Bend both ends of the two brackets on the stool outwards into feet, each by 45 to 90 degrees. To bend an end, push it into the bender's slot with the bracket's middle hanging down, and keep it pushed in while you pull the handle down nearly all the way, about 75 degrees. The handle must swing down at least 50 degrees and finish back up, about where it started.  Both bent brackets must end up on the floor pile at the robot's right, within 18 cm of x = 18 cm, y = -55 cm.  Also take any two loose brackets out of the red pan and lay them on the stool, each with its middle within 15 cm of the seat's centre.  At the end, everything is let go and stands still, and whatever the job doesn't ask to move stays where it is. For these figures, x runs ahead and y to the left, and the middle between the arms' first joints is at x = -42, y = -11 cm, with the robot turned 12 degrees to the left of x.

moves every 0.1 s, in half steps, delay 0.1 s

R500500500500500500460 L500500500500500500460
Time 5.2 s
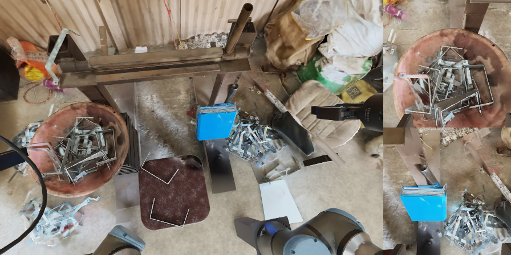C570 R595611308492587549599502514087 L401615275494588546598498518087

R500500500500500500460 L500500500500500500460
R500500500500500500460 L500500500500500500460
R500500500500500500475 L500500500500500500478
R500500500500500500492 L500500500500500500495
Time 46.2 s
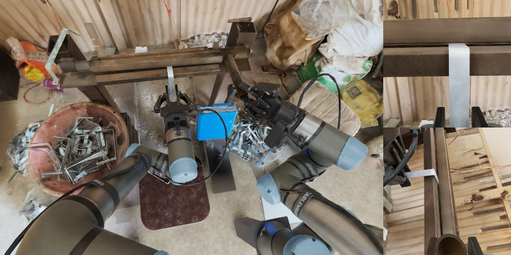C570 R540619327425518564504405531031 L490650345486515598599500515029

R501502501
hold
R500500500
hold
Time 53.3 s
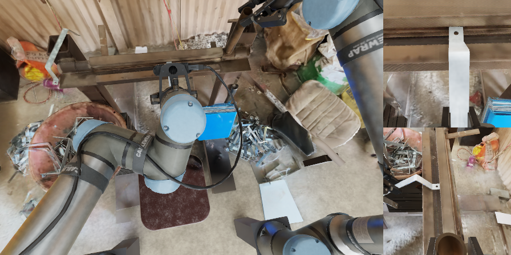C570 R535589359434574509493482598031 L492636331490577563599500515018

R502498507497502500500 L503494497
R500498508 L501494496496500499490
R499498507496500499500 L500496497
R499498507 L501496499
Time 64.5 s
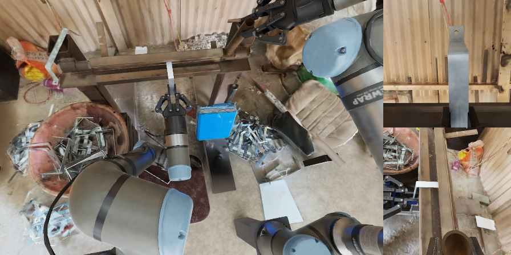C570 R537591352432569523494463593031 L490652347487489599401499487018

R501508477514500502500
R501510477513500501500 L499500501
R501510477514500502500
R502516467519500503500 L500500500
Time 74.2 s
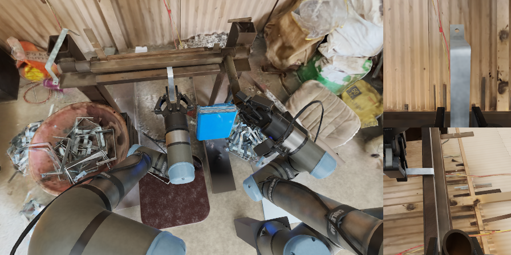C570 R540629326425496566509401505032 L490651345485511598401500485029

R499486504478500494500
R500472503473500495500
R500464503476500497500
R500454506471500496500
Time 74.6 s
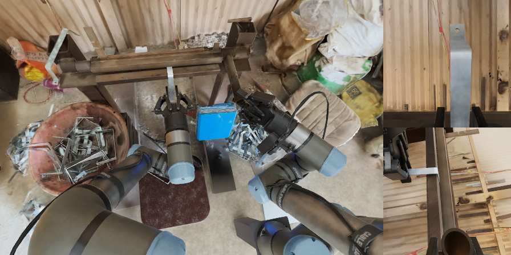C570 R540626326425507565506402517031 L490651345485511598401500485029

R498446511467500495500
R498460506479500497500
R499480501493500499500
hold
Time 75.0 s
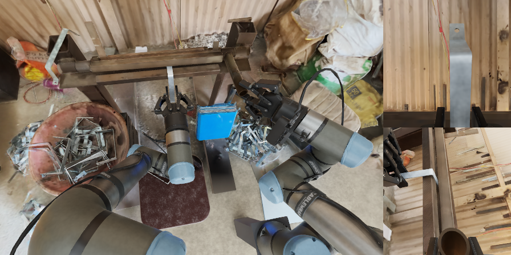C570 R540619328425519564504405532031 L490651345485511598401500485029

R497502500
R500500500
hold
hold
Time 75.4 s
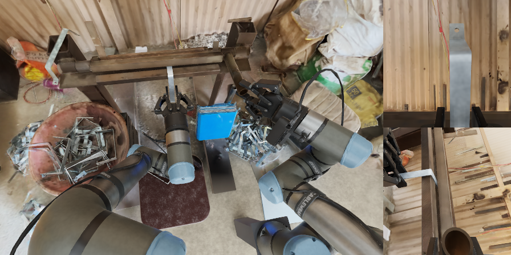C570 R540618328425518564504405532031 L490651345485511598401500485029

R499498501
R499496501
hold
hold
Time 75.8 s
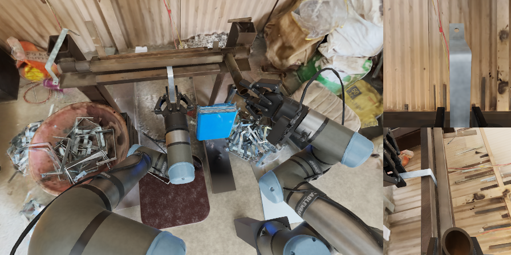C570 R540618328425519564504405532031 L490651345485511598401500485029

hold
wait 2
R499494501494500500500 L501498499490500499500
R499490501489500498500 L501498496481498497500
R499490501490500499500 L501496496484498497471
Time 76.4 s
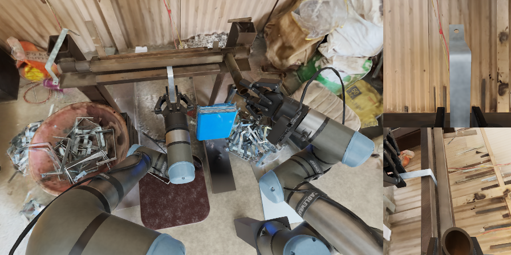C570 R540618328425520563504406534031 L490651345485514598401500485029

R499494499 L499500499493500499471
L500502500500500500473
L501502501500502500482
L500502500500500500482
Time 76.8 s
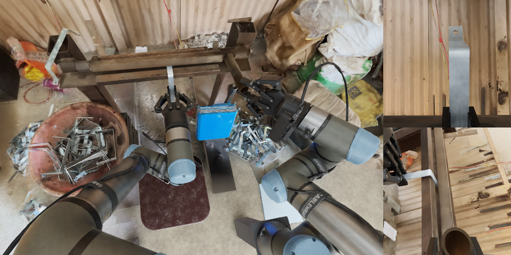C570 R540617328425522563503407537031 L490650344485519597401500484018

L501502501500500500482
hold
hold
hold
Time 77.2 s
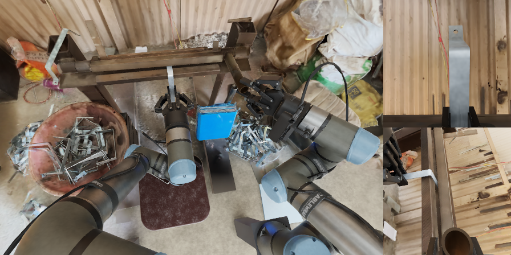C570 R540617328425522563503407537031 L490650344485519597401501484018

hold
R497488503491500498500 L500502500
R498478509484500497500 L500502500497500500490
R498468511480500496500 L501502499
R498468511480500498500 L501502499494500500490
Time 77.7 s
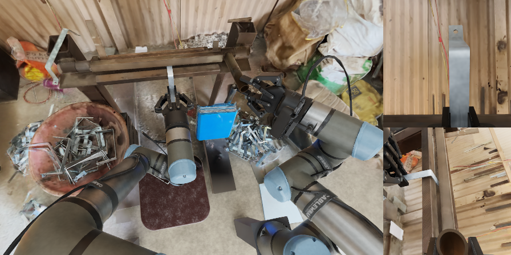C570 R540615329426527561502409542031 L490650344485519597401501484018

R499478507487500499500
R498478509487500499500 L500500497494500500490
R498476511486500498500 L501500496496500499490
R498468514481500497500 L500498494493500499490
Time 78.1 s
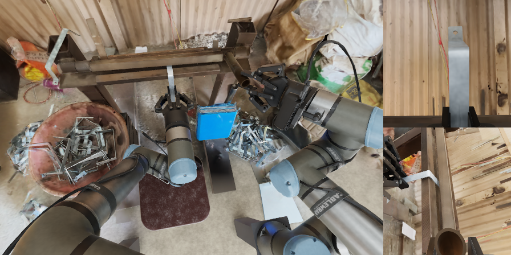C570 R540611331426534558501414551031 L490650344485522596401500484018

R498468514481500497500 L500498494493500499490
R499478510489500498500 L501500496
R498478511487500499500 L501498496493500499490
R497478513484500500500 L501496493491500498490
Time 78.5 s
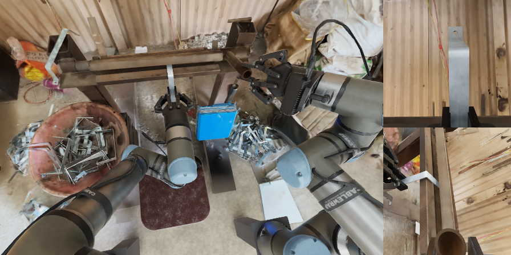C570 R539607333427541554499420560031 L490649343485525596401500484018

R497470519479500497500 L501494490489500498490
R497472519480500496500 L501492490489500498490
R498480511489500498500 L501494496490500499490
R497480513487500499500 L502494494490500499490
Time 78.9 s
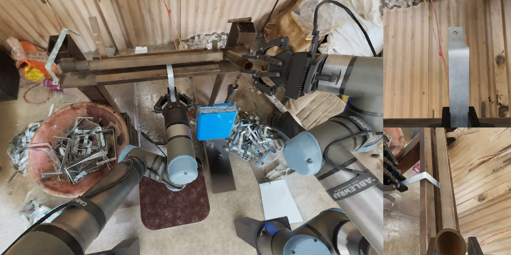C570 R539603336428549549498428569031 L490648341485532594401500484018

R497480516484500500500 L501492493489500498490
R496474523480500498500 L501488490484500497490
R497476521481500497500 L501486490484500497490
R498482514489500498500 L500492494490500499490
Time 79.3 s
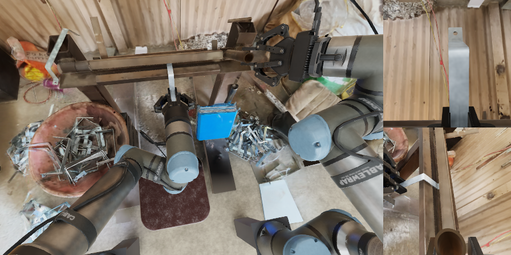C570 R538600340428554543497435576031 L491647340486539591401500484018

R498484514487500497500 L500490494490500499490
R497482519486500498500 L500488492486500498490
R496478526479500497500 L499482489483500495490
R496478526480500498500 L501482490483500495490
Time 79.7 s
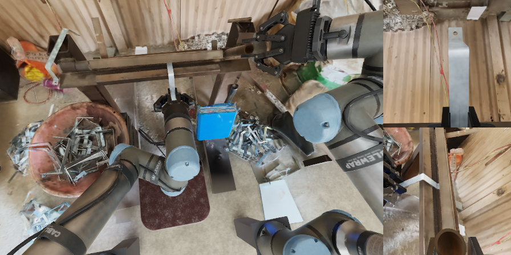C570 R538597343429560538496443582031 L491646338486547587401500485018

R498486514486500498500 L500490494489500498490
R498486517489500498500 L500488494489500498490
R497486519486500498500 L498488493486500498490
R495482527481500497500 L499480489481498497490
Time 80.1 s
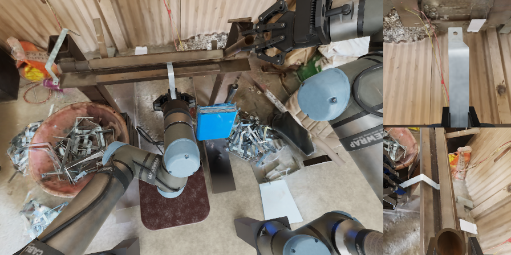C570 R537594346430564531495452587031 L491644337488555583401500485018

R496484526480502498500 L499482489481498497490
R498488517486502498500 L501486493489500498490
R497490516489500498500 L500488494489500498490
R497490516489500498500 L498488493489500498490
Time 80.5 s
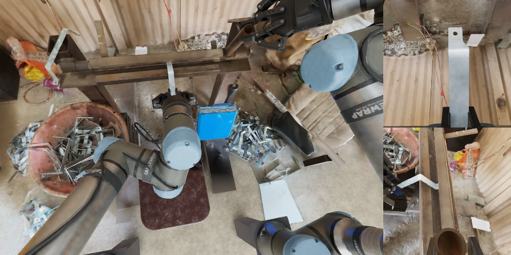C570 R537592350431568525495462592031 L492641335488563577401500485018

R497488521486500498500 L500486492486500498490
R497490519486500498500 L500488492489500498490
R498492517489500498500 L500488492489500498490
R498492514490500499500 L498488493490498499490
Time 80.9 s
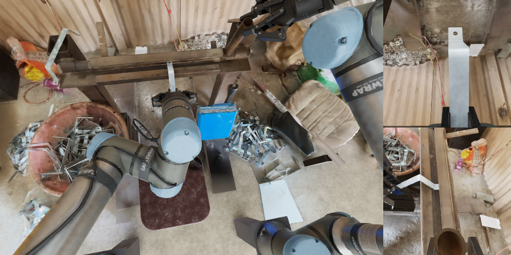C570 R536591354432571519494470595031 L492640334489569572401500485018

R498494511493500499500 L500490494493500499490
R498494511493500499500 L500492494493500499490
R498496509493500499500 L501492493
R499496510493500499500 L498492493494498500490
